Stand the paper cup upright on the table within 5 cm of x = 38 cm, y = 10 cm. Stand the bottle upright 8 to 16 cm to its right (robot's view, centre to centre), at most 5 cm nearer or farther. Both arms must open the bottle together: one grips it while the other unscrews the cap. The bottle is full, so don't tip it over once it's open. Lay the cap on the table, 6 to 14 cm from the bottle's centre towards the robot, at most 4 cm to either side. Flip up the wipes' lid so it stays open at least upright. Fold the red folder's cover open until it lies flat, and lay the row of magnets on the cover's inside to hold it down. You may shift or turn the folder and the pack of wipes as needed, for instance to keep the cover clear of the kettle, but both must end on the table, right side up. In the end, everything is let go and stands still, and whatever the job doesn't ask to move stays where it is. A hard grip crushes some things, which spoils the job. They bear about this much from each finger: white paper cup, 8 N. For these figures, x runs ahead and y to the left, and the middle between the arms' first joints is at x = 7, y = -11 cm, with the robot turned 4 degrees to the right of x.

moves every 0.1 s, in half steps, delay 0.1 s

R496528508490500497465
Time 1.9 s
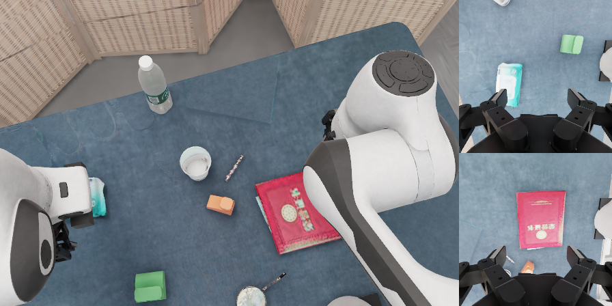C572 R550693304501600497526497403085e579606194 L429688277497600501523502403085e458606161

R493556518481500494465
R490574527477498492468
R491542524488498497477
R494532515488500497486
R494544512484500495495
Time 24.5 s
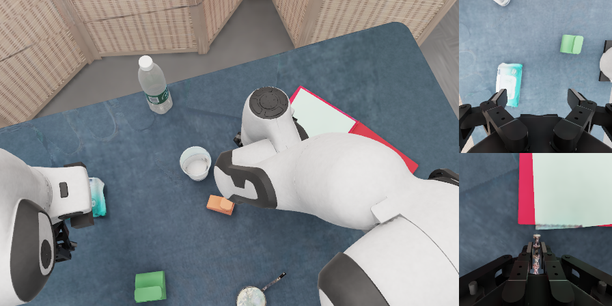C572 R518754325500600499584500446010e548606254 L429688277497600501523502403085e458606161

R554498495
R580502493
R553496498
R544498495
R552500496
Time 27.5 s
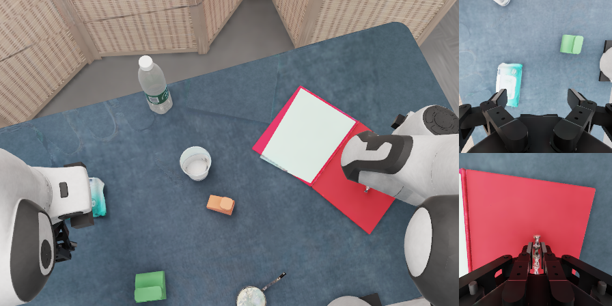C572 R592758318499600499584500446010e570604256 L429688277497600501523502403085e458606161

R500514503
R504516502
R501512502
R500506503
hold
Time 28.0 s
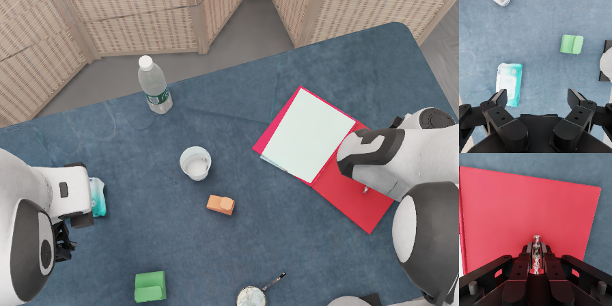C572 R592761318500600499585500447010e569605259 L429688277497600501523502403085e458606161

hold
hold
hold
R501500502500500500525 L512524516503500488500
R500500500500500500525 L526546531506498475500
R500500500500500500525 L522552533508498477500
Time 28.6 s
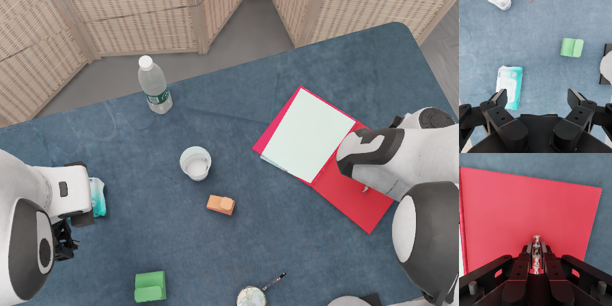C572 R592761318500600499585500447015e569605258 L431690279503600502523501403085e457605162

R500470500500500500516 L519544528506500481500
R500440500500500500508 L524536529506500478500
R498422497 L524544532506498475500
R497426492 L521550534508498477500
R494432495 L524546532508498477500
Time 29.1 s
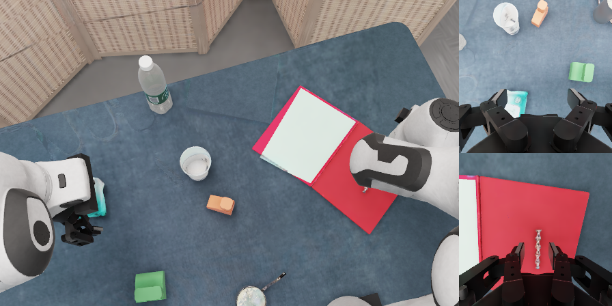C572 R592749319499600500585501447035e576601245 L437703287523597508525501403085e450601173

R488432497 L524544532508498477500
R481434494 L522546533508498477500
R474438495 L525546534508498477500
R466440495 L524546532508500477500
R464442495 L524544535508500477500
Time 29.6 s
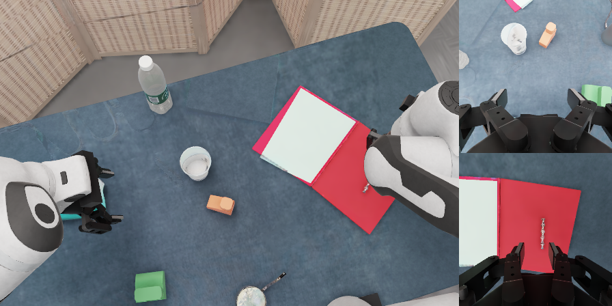C572 R587732319499600500585501447035e584600224 L444714294543589514527502404085e444598187

R462444493 L522544536508498474500
R460446493 L521546534508498477500
R454450492 L522546533508498477500
R450452493 L524544535508498477500
R445456494 L521542534508498477500
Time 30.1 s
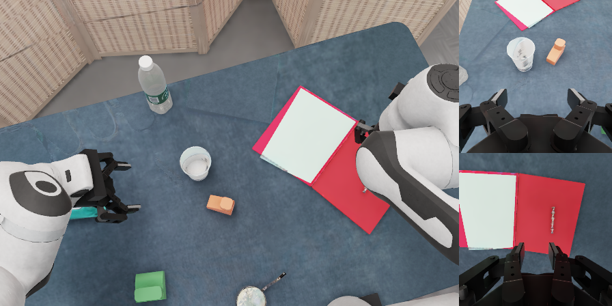C572 R576718317499600500585500447035e587601212 L450726302561577520529501404085e442599207

R445458494500498500500 L520546533508498477500
R444460492 L522544533506498475500
R444462492 L522546533508498477500
R442462493 L521544534508500477500
R441464494 L522546533508498477500
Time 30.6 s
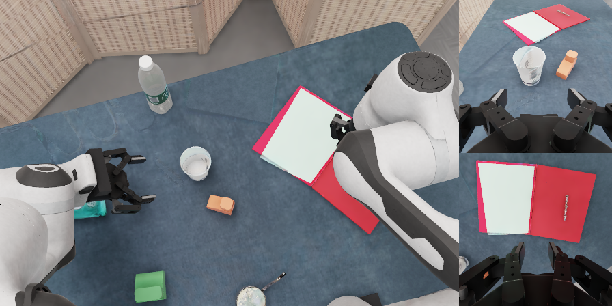C572 R561707316499600500586501448035e588603207 L456737310576560525531500405085e444605230

R440466493 L520546533506498478500
R440466493 L510528520503498488500
R440466493 L502506509
R445468494 L497492500
R469482496 L498498497
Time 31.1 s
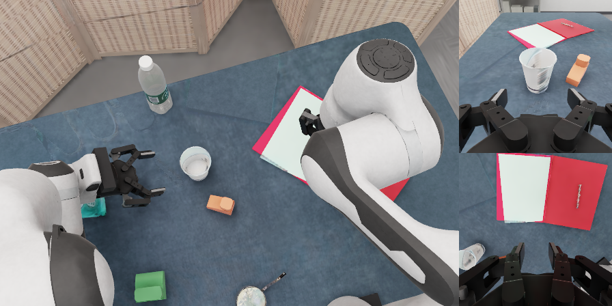C572 R545699315499600500586501448035e587603207 L460744315582550528532500405085e443613243

R476486498 L499504496
R476488498
R468484497
R478488497
R484492499
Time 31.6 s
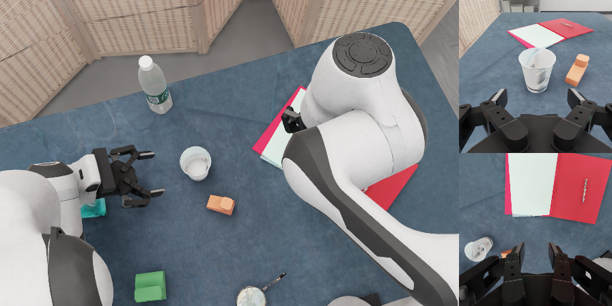C572 R537694314499600500586501448035e587602208 L459744315582550527532499405085e443612243

R487492500
R486492498
R489492498
R489494498
R489494498
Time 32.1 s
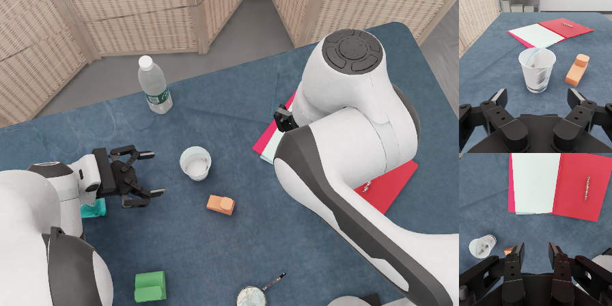C572 R534692314499600500586501448035e586602208 L459744315582550527532499405085e443612243

R493498500
hold
hold
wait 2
L523514508
L546528515
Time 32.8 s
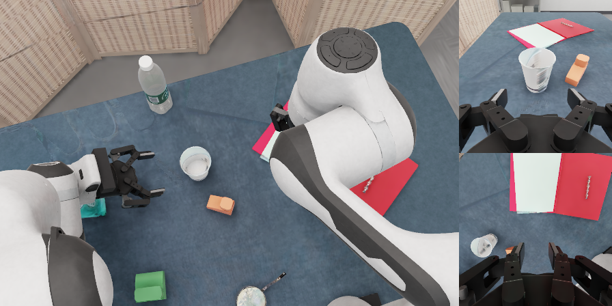C572 R533692314499600500585500448035e586602209 L460744315582550527532499405085e444613243

L561538522
L556536521
L528516514
L523514510
L526514511
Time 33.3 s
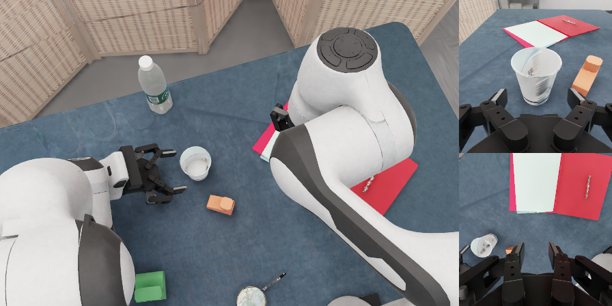C572 R533692314499600500585500448035e586602209 L472751318582550527532499405085e448617248

L534520512
L524516509
L514510509
L510508507
L515510506
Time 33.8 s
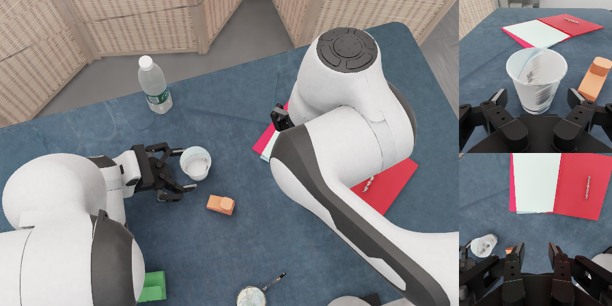C572 R533692314499600500585500448035e586602209 L477755320582550527532499405085e450619251

L511508504
L509506506
L509506506
L512508506
L511508504
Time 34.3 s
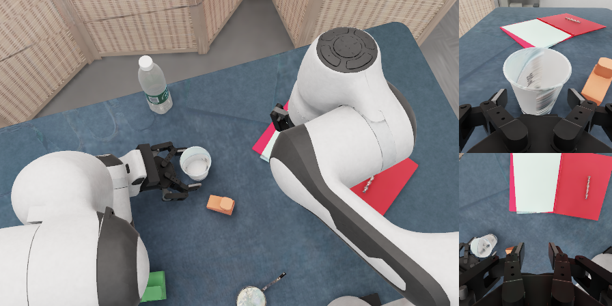C572 R533692314499600500585500448035e586602209 L480756321582550527532499405085e451620252

L505504504
hold
hold
hold
hold
hold
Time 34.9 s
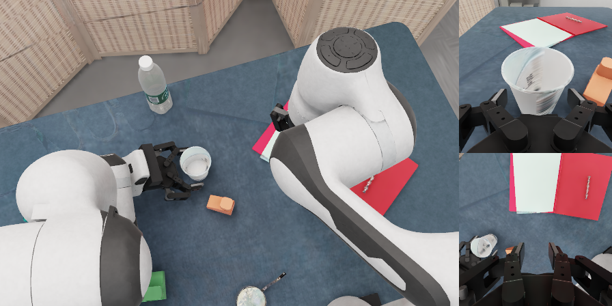C572 R533692314499600500585500448035e586602209 L481757321582550527532499405085e451620253

L500500500500500500481
L500500500500500500481
L500482500500500500484
L500462500500500500493
L500448500
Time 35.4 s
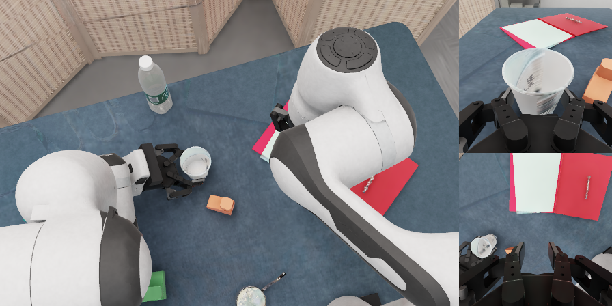C572 R533692314499600500585500448035e586602209 L481755322582550528532500405065e451619251

L498450497
L498444494
L497430492
L478442471500504500500
L460470450500508500500
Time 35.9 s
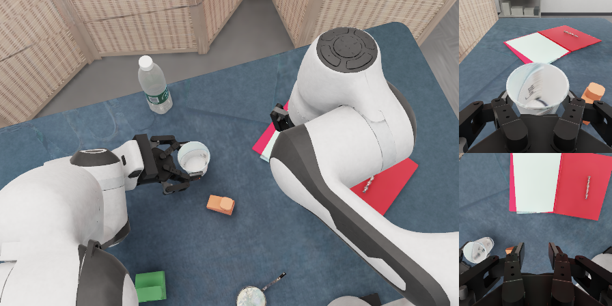C572 R533692314499600500585500448035e586602209 L481740321582550528532500405065e450611241

L454494445499508498500
L456492451500506500500
L459494448500508500500
L456498441500508500500
L451500442499508498500
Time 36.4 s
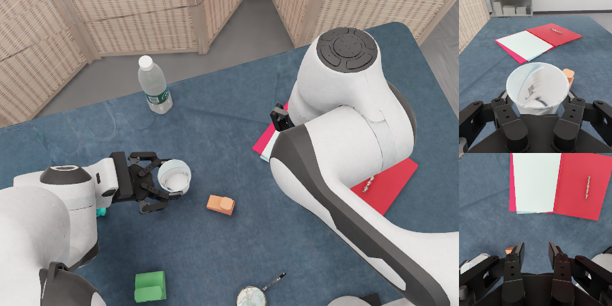C572 R533692314499600500585500448035e586602209 L469738308584550522526500403065e445607234

L452498443500508500500
L457496442500508500500
L454498442500508500500
L454498442499508498500
L454498445499508498500
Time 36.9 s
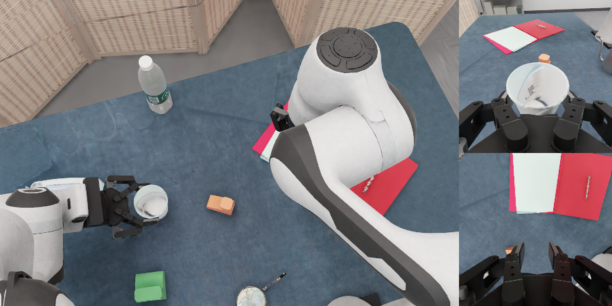C572 R533692314499600500585500448035e586602209 L457739293585550517520500402065e440605230

L452498443500508500500
L452498443500508500500
L454498442499508498500
L454498442499508498500
L454500445500508500500
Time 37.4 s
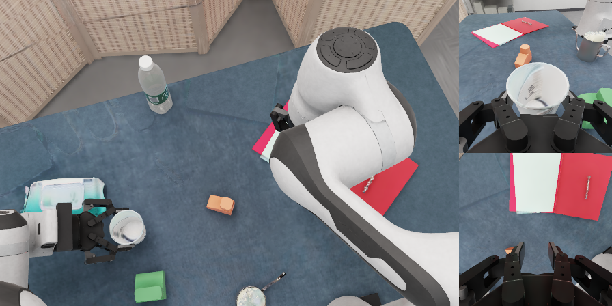C572 R533692314499600500585500448035e586602209 L445739279586550511513500401065e435605227

L454500445500508500500
L455508444499508498500
L455516444499508498500
L462518456500506500500
L480528477
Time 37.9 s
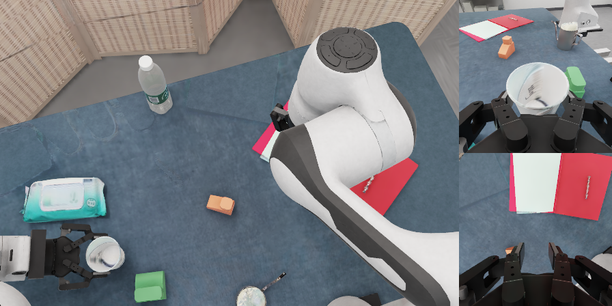C572 R533692314499600500585500448035e586602209 L433741265586550506507500400065e430606228

L495534494
L500540497
L498528501
L496518501
L497516500
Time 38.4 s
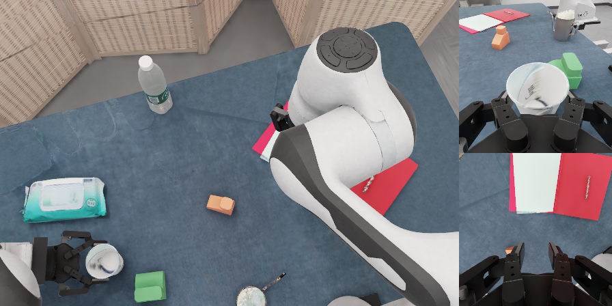C572 R533692314499600500585500448035e586602209 L432749263586550505506500400065e428611236

L500518500
L500510500
L498510501
L499512498
L500516500
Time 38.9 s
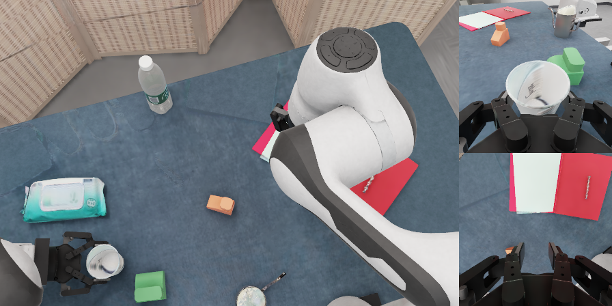C572 R533692314499600500585500448035e586602209 L431752263586550506506500400065e427613238

L501514502
L498506501
hold
hold
hold
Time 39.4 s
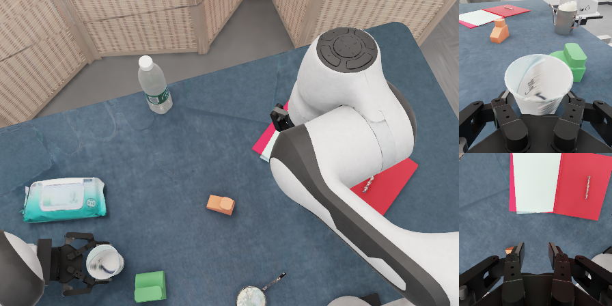C572 R533692314499600500585500448035e586602209 L431754263586550506506500400065e426615240

hold
hold
L500500500499502498519
L500498500499502498519
L500500500500500500516
L499500498500500500508
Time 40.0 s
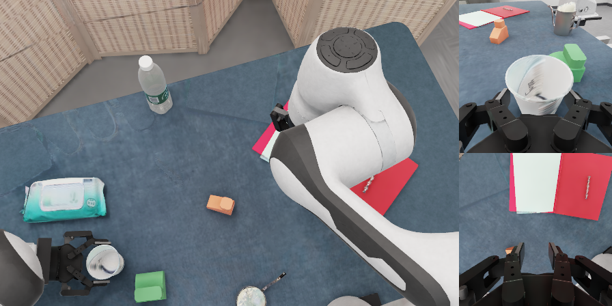C572 R533692314499600500585500448035e586602209 L431754263587550505506500400081e426614240

L483468498
L467436500
L456412501
L459416498
L481436534500490497500
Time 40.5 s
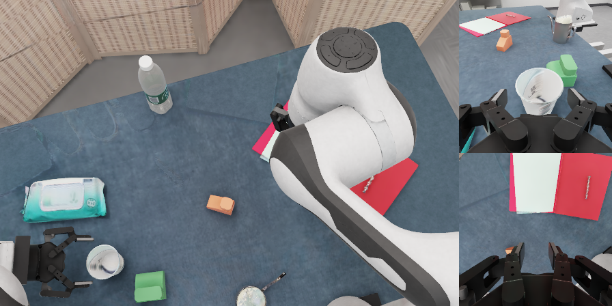C572 R533692314499600500585500448035e586602209 L425741263586550506506500400085e427609231

L498446574502480496500
L512466586502480496500
L516482575499484496500
L513488570500484497500
L508492547502488499500
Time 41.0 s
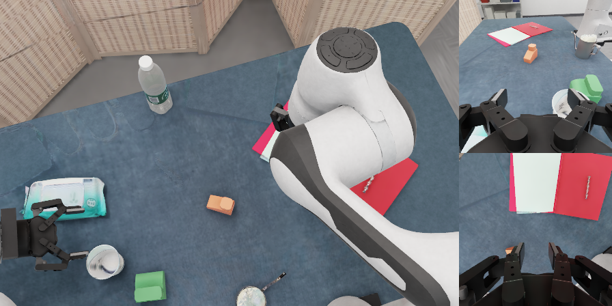C572 R533692314499600500585500448035e586602209 L425731280586547519521501402085e429606226

L509492548500488497500
L512492559502484496500
L514492575502484496500
L511498552499490498500
L507498550500488497500
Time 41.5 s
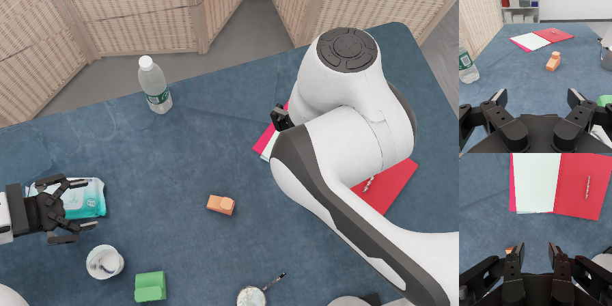C572 R533692314499600500585500448035e586602209 L427728295584544530533501406085e431606227

L507498560503484498500
L514498575503482498500
L514502552499490498500
L510502550500490497500
L506502558502486496500
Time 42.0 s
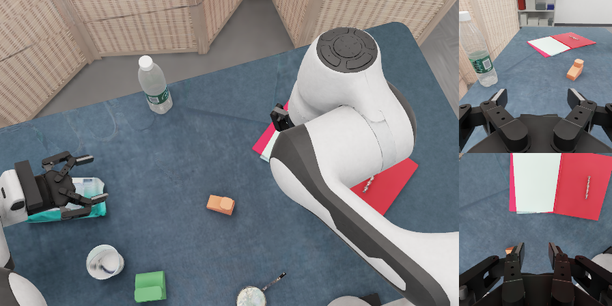C572 R533692314499600500585500448035e586602209 L430728309581542540544501410085e432607231

L512504576502482496500
L514506552500488500500
L508504551502488499500
L507502560502484496500
L512508576502482496500
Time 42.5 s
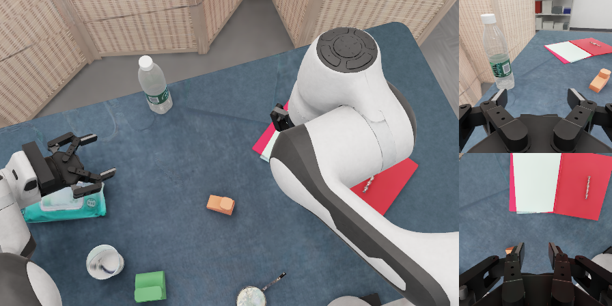C572 R533692314499600500585500448035e586602209 L432728324576539551555502417085e434609235

L514510552499490498500
L509508548500490497500
L504506559502486496500
L511512572503482498500
L515512554502488499500
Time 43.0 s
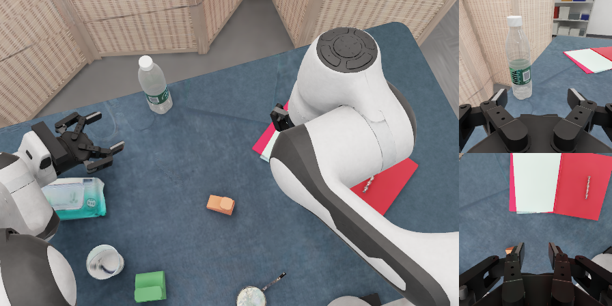C572 R533692314499600500585500448035e586602209 L434729339570537561565501424085e435612241

L507508540502490499500
L501506534500492497500
L505510536499492498500
L508508531500494500500
L504504525502494499500
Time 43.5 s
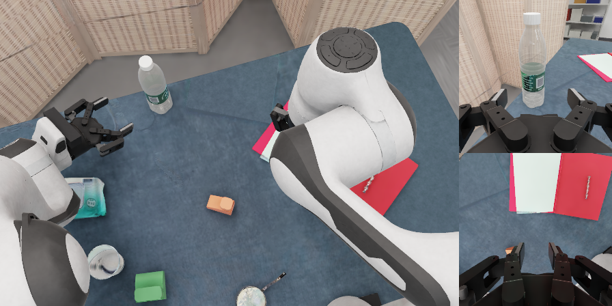C572 R533692314499600500585500448035e586602209 L437732350566535566571500430085e436616246

L502504519502494499500
L502506516
L505504516500496500500
L503502518
L503506518500496500500
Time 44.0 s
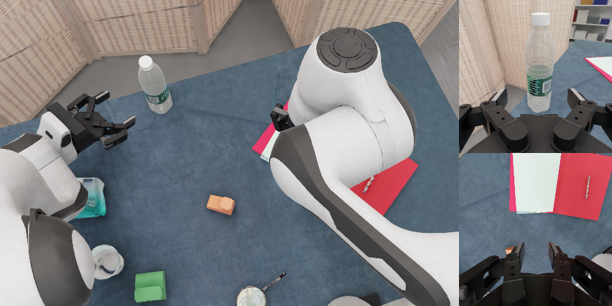C572 R533692314499600500585500448035e586602209 L437732354563534569574500432085e437617248

L504504512
L502502506
hold
hold
hold
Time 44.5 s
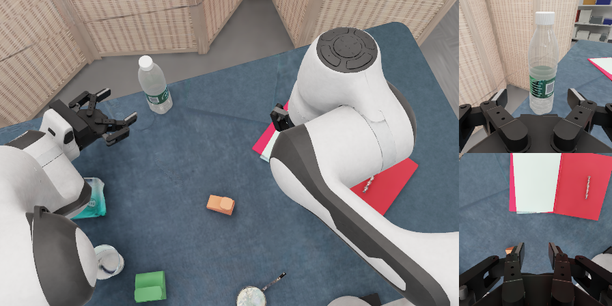C572 R533692314499600500585500448035e586602209 L437733356562534570575500434085e438618249

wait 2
L525504506
L547506512
L554514529
L543518540
L516514531
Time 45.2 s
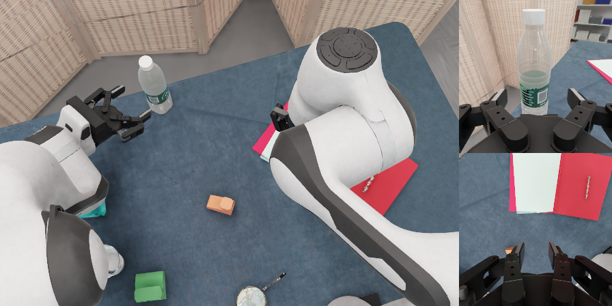C572 R533692314499600500585500448035e586602209 L446734359563535570575500433085e440619250

L515512524
L518508521
L523510528
L516512521
L509506516
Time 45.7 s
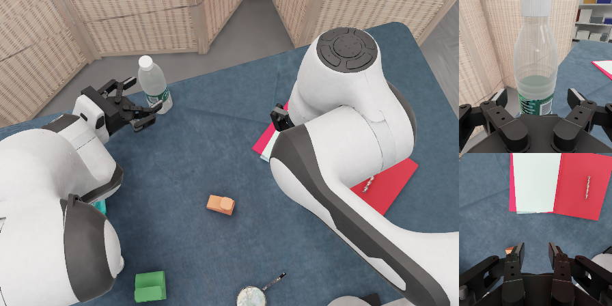C572 R533692314499600500585500448035e586602209 L452737366562535570575500433085e442623255

L507504512
L512506513
L507506510
L507502510
L506502511
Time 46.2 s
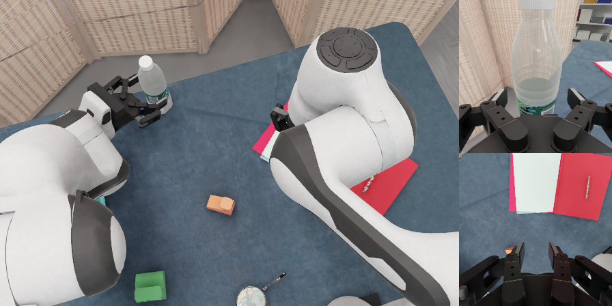C572 R533692314499600500585500448035e586602209 L454738369562534570575500433085e443625256

L510506513
L507506510
L502502503
hold
hold
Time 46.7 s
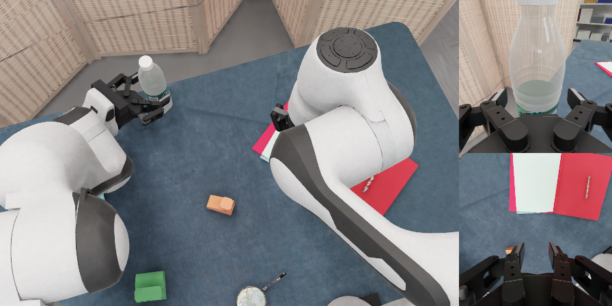C572 R533692314499600500585500448035e586602209 L455739371562534570575500433085e443626258

hold
R500500500500500500514 L499498498500500500460
R500498500500500500514 L500498500500500500460
R500498500500500500512 L500498500500500500460
R502498499 L500500500500500500460
R500500497 L500500500500500500460
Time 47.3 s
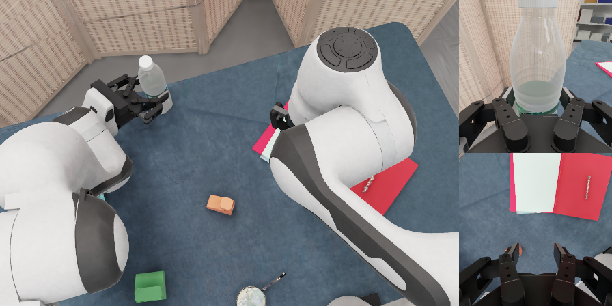C572 R533692314499600500585500448050e586602209 L455739371562534570575500434060e443625257

L500500500500500500460
L501478492500502500460
L502458486500504500460
L504458459500510497490
L504472439502514499490
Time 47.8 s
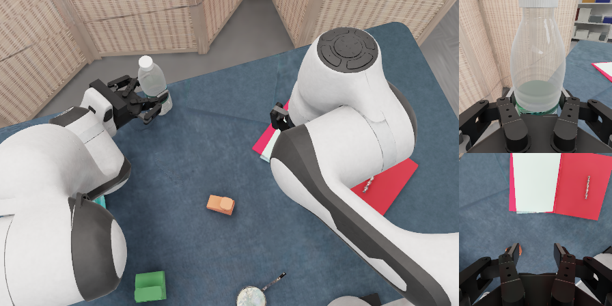C572 R533692314499600500585500448050e586602209 L456735368564535569573500432056e443623255

L504496439500514497490
L504492445502512499490
L508484444502516499490
L508488444502514499490
L504488442503514498490
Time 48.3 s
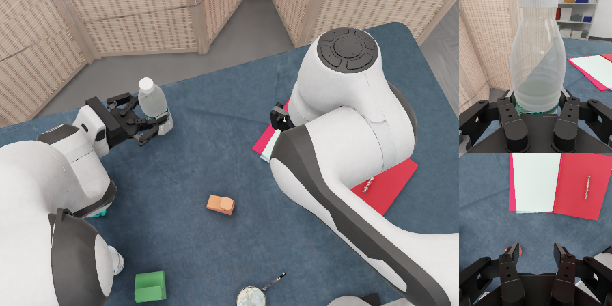C572 R533692314499600500585500448050e586602209 L458734352572536560564500423056e441617249

L506490441502514499490
L507490442500514497490
L504488442502514499490
L504488439503516498490
L506490445502514499490
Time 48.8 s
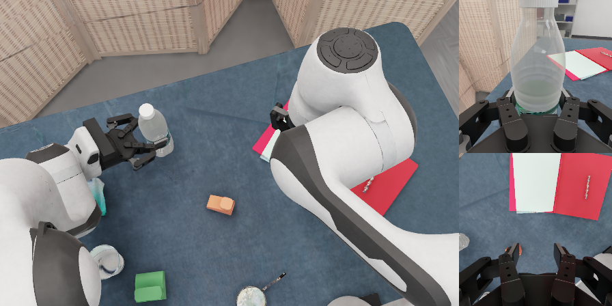C572 R533692314499600500585500448050e586602209 L459734337579535550554500416056e440614244

R475500486 L504488449502512499490
R448500471 L506490451502512499490
R428500461 L507490442502514496490
R459500478 L501490462500508497490
R465500484 L502488466502508499490
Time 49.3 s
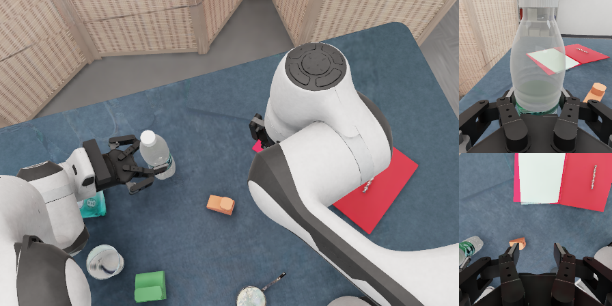C572 R523692308500600500585500448050e585602209 L461734322584535541544500410056e438611239

R455502476 L506488458502512499490
R432502463 L507492440500516497490
R456502478 L500492463500508497490
R462500483 L502488469502508499490
R452500479 L508488457502512499490
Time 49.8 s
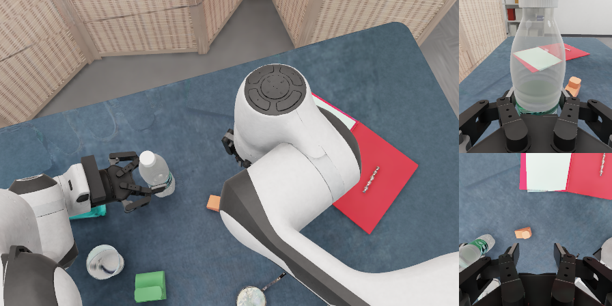C572 R512692302500600500585500448050e584602209 L461734311588535533535499406056e437609236

R430500463 L509490438500514497490
R456500478 L500490463502506496490
R462500483 L502490466502508499490
R452500479 L506492458502512499490
R430500463 L507490440500514497490
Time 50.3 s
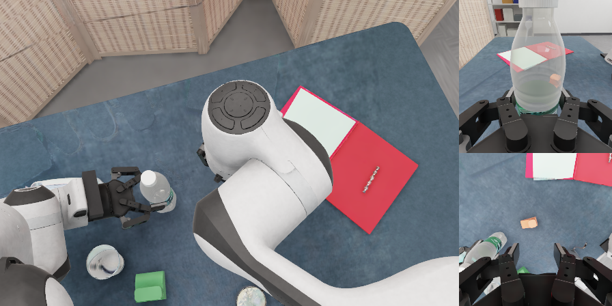C572 R500692295499600500585500448050e582601211 L463733300590535524526500403056e437607233

R455500476 L501490462500508497490
R462500483 L501490464502508499490
R452500479 L506490458502512499490
R430500463 L507492440500514497490
R455500476 L502490463500508497490
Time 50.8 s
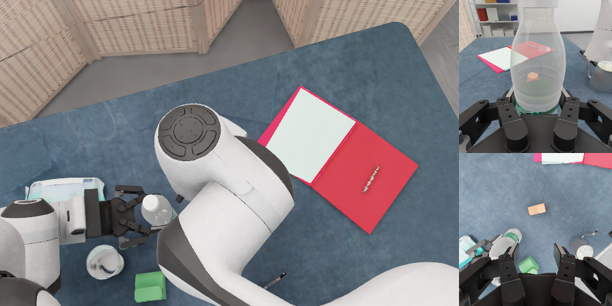C572 R486692287500600500585500448050e578600214 L464733287592535515516500401056e437606229

R462500483 L500490467500508497490
R452500479 L505490456502512499490
R435502466 L507492442500514497490
R455502476 L502490463500506497490
R472500489 L500490490
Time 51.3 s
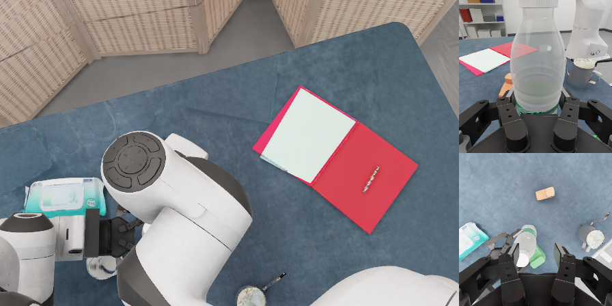C572 R474692280500600500585500448050e572599217 L465733275593535506507499400056e437604226

R472498489 L500492503
R464500482 L501492502
R471502484 L501492502
R480500493 L501492502
R484500495 L501492502
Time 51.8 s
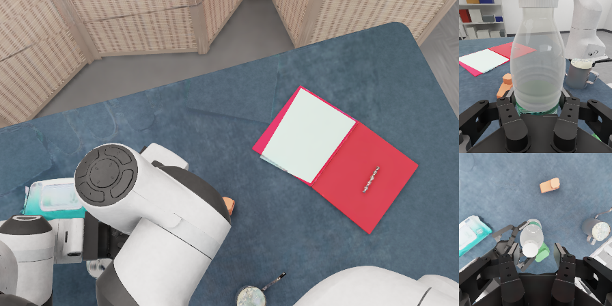C572 R467692277500600500585500448050e569599220 L465733274594535506506499400056e437604225

R484500495 L501494502
R485502494
R485500494
R484500495
R488500497
